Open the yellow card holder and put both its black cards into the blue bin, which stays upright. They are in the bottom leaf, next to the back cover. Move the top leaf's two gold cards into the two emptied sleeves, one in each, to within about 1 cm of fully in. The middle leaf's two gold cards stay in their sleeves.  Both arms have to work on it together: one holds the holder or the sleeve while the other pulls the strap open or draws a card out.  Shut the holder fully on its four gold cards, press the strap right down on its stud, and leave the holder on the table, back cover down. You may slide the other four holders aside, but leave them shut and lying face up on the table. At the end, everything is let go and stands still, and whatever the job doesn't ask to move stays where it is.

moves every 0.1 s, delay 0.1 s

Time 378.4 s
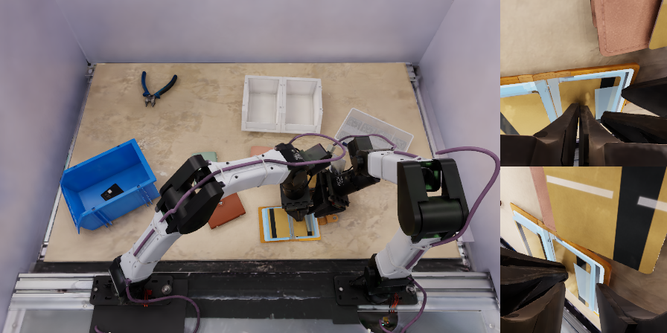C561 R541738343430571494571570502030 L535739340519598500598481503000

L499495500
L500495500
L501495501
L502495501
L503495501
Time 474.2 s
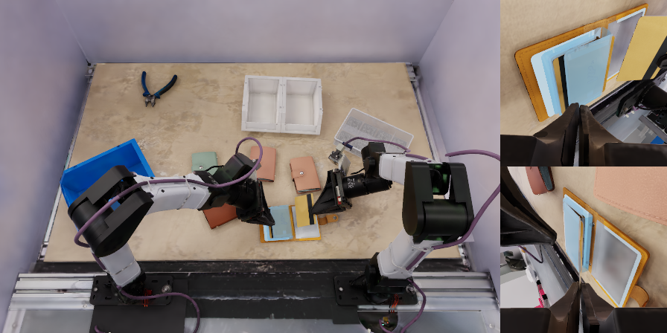C561 R541729341413549497549587507000 L516733334566575505575434504000

R497499488493501503500 L498518497498499502500
R497499488492501503500 L497516497498499502500
R497498489493500503500 L497514497498499502500
R497496493494500503500 L497514496498499503500
R498496495496500503500 L496514496498499503500
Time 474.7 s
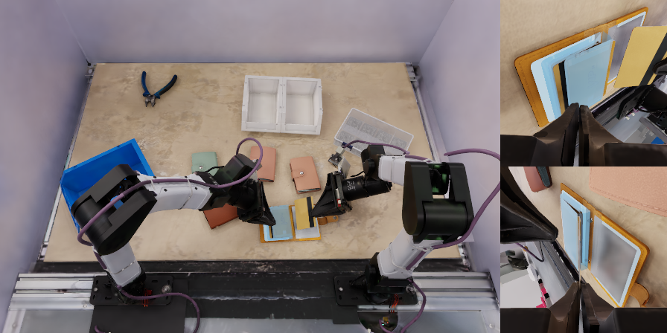C561 R541730339413549496548587504000 L517734335567574506574433503000

R498495497497500503500 L496513496498499503500
R498496499 L498508498
R499497500 L500503500
R499498501 L500503500
L499503500
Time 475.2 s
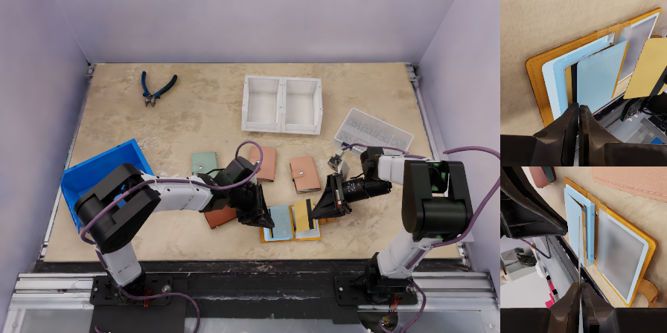C561 R540729337412546494546589500000 L516736334565576505575435505000

R500500502 L499503500
R500500502 L499503500
R500500502 L499503500
R500500502 L499503499
R500500502 L499502499
R500500502 L499502499
R500500502 L498502499
L499502499
L499502499
L499502499
R501500502 L499502499
L499502499
L499502499
L499502499
L499502499
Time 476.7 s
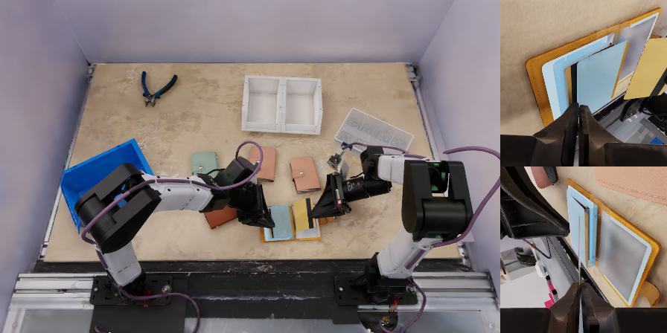C561 R540728338411546494546589501000 L516736334566575505575434505000

L499502499
R498502498 L499502499
R496502496501498500500 L499502499
R495504495 L499502499
R494504493 L499502499
R494505494 L499502499
R495506493 L499502499
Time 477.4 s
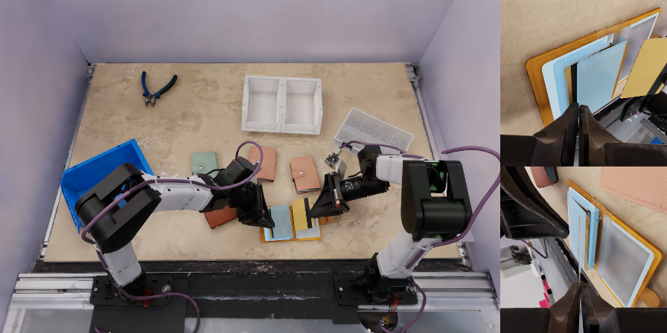C561 R539729338412546493546589505000 L516736334566575505575434505000

R496504493 L499502499
R498503494 L499502499
R498502494497500500500 L499502499
R499501494497500500500 L499502499
R499501494497500500500 L499502499
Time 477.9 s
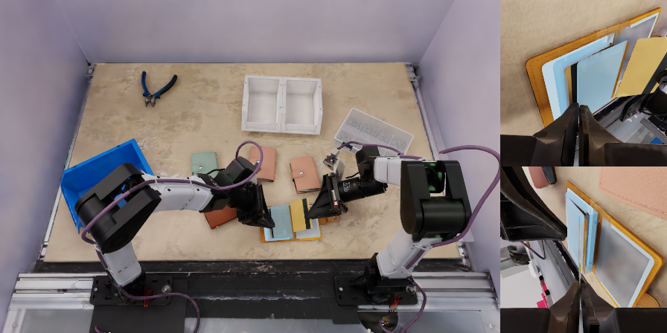C561 R538730338412546493546589506000 L516736334566575505575434505000

R499501494496500500500 L499502499
R499501495497500500500 L499502499
R499500497 L499502499
R500500498 L499502499
L499502499
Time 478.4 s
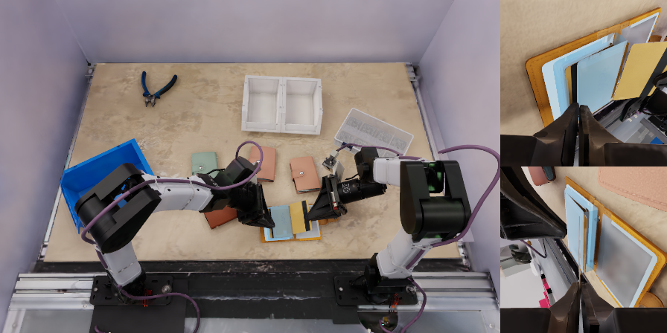C561 R537730337412546492546589504000 L516736334566575505575434505000

L499502499
L498502499
R499500499 L499502499
R499501499 L499502499
L499502499
L499502499
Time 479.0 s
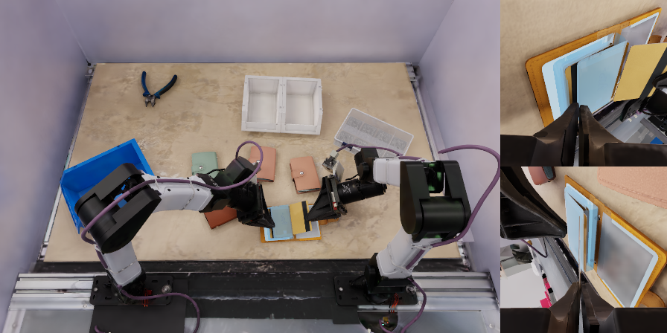C561 R537730336412546492546589504000 L516736334566575505575434505000

R499502501 L499502499
R499503501 L499502499
R499505501 L498502499
R499505501 L499502499
R499505501 L499502499
R500503502 L499502499
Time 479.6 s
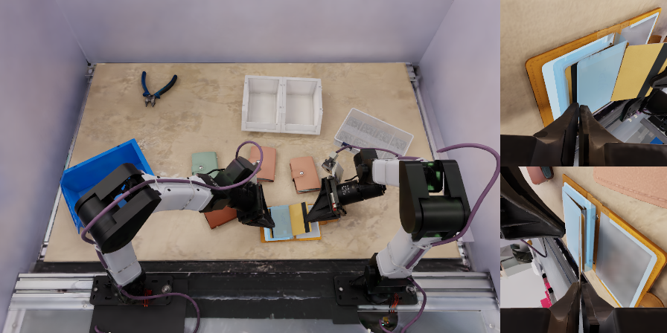C561 R537731336412546492546589503000 L516736334566575505575434505000

R500502502 L499502499
R500502501 L498502499
R500502502 L498502499
R500502501 L499502499
R500502501 L499502499
L499502499
L498502499
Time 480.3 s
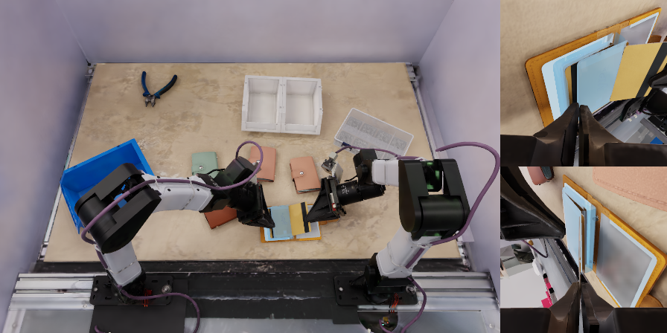C561 R537731336411545492545589503000 L516736334566575505575434505000

L498502499
L498502499
R500501500 L498502499
R498502500 L498502499
R496502500500499500500 L498502499
R495502499 L498502499
R495502499500500501500 L498502499
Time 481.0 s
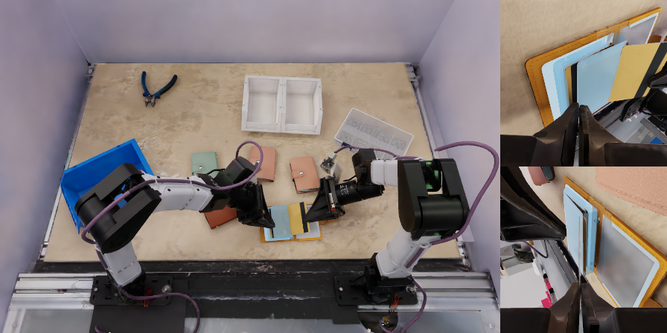C561 R536731336411545491545589503000 L516736334566575505575434505000

R494502500 L499502499
R496501500 L498502499
R498501501 L498502499
L498502499
L499502499
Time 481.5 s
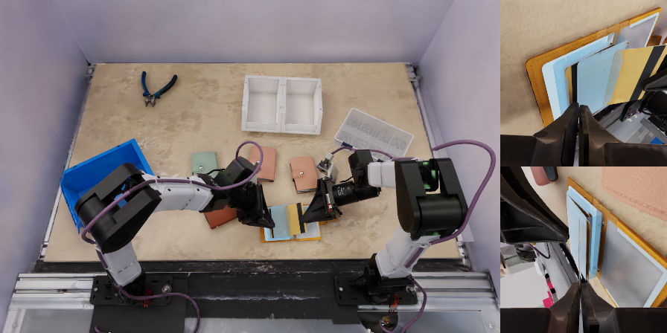C561 R534732336410543491543590503000 L516736334566575505575434505000

L499502499
L499502499
L498502499
L499502499
R496501500500500500500 L498502499
R492501500500500502500 L499502499
R488502500500500503500 L499502499
R488502500500500504500 L499502499
R490501501500500503500 L498502499
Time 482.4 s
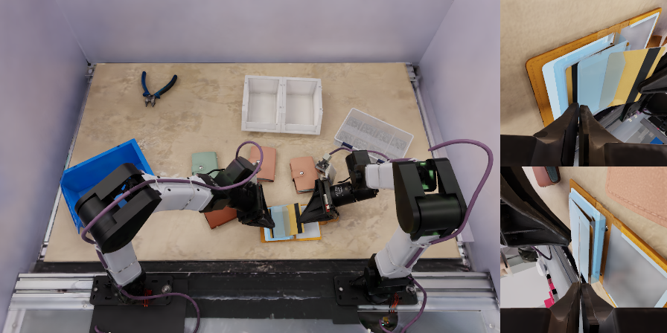C561 R532732335410542491542591503000 L516736334565575505575434505000

R491501501500500503500 L499502499
R490501501500500503500 L499502499
R492501501500500503500 L499502499
R492500501500500503500 L499501499
R492501501500500503500 L499501499
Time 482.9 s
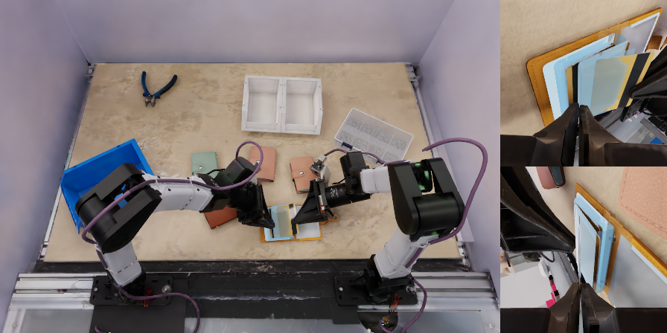C561 R529732335409539491539592503000 L516737334565575505575434505000

R494500501 L499501499
R496500501 L499501499
R498500501 L499501499
L499501499
L499501499
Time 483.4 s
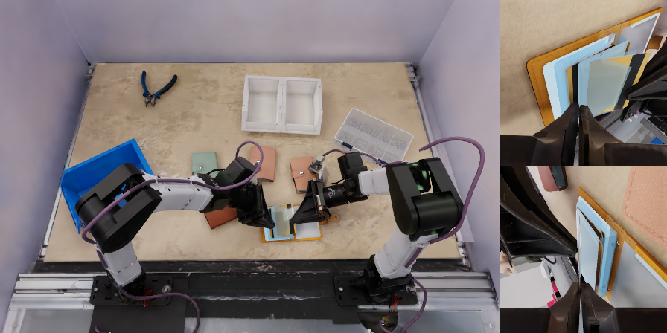C561 R527732335408538491538592502000 L516737334565575505575434505000

L499501499
L499501499
hold
L499501499
hold
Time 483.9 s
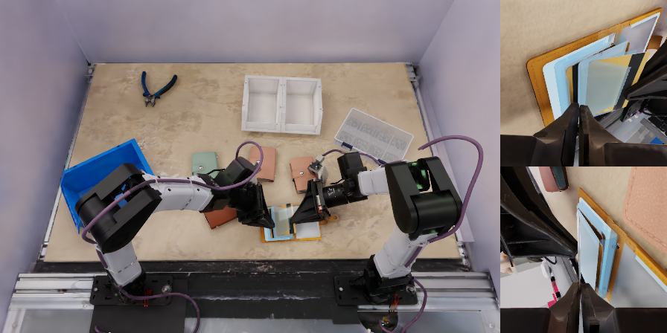C561 R527733336408538491538593502000 L516737334565575505575434505000

R499499500 L499501499
R498500500 L499501499
R497500500
R497500500 L499501499
R498500500
L499501499
R497499500500500499514
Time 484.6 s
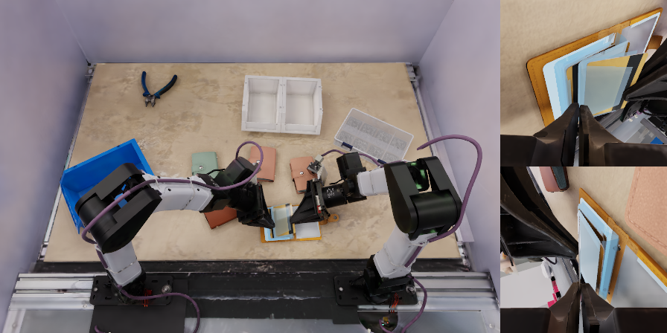C561 R527733335408537491537593503000 L516737334565576505575434505000

R496498500500500497510
R495498500500500495512
R495497500501500494500
R496498500502500493500
R496499500502500492500
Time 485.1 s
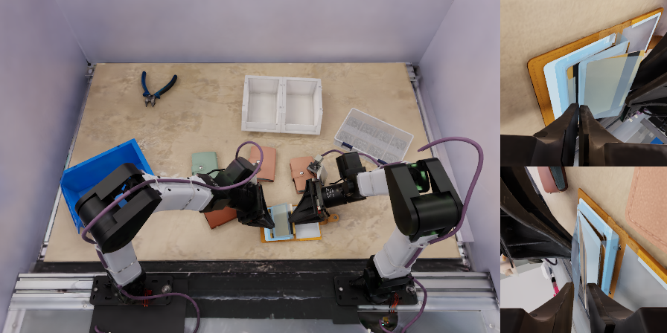C561 R526732335408539491539592502013 L516737334565576505576435505000

R497499500501499492500
R497500500501499491500
R498500500501499491500
R499500500501499490500
R500500500501499490500
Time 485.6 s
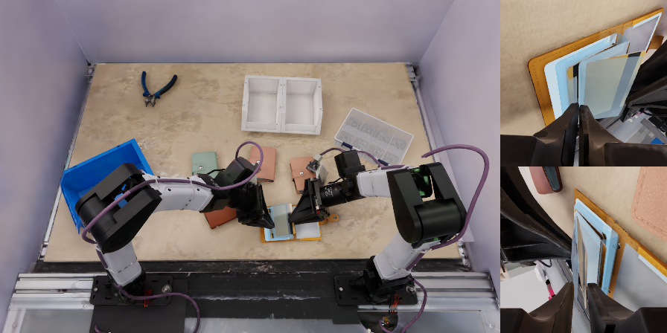C561 R526732335411545492545589502013 L516737334565576505576435506000

R502501501500500490500
R503501500500500490505
R505501500501500489505
R507501501501500489500
R509499501501500489500
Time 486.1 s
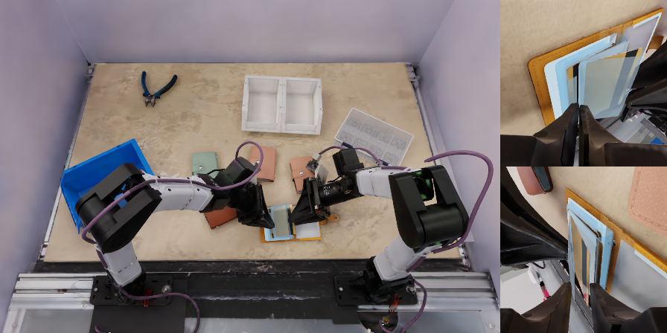C561 R527733335415552492552585502018 L516737334565576505576435505000

R509498501501500491500
R510496503502500492500
R510493505504500492500
R509492507504500493500
R507492507504500495500
